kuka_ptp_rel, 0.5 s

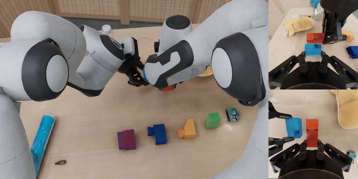R joints -5 16 13 -138 -8 154 -28, 490 -165 68, 1 1 -100, -3 -100 -1, 34. L joints 1 36 -28 -116 -54 153 76, 545 -91 70, 0 -65 -76, -100 4 -3, 54. Camera -152 37 1078, 53 -7 -84, -13 -99 0

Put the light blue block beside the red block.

R: PTP_REL {A1 4.44, A2 -2.75, A3 3.29, A4 -4.53, A5 0.07, A6 1.65, A7 7.74}
R: GRIP(0.4)
L: PTP_REL {A1 7.41, A2 -7.57, A3 -2.10, A4 -11.36, A5 -5.90, A6 -1.65, A7 9.12}
L: GRIP(14.3)
